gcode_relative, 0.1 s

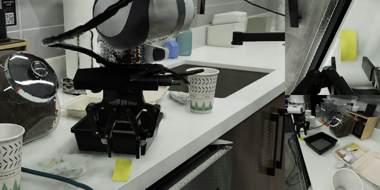R 230 430 38, 1 -1 -100, -6 100 -2, 50. Camera -592 232 366, 95 19 -25, 19 -98 0

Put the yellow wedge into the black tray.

G91 G1 X-0.1 Y-0.2 Z-2.8 A0.0 B0.0 C0.0 S49.1
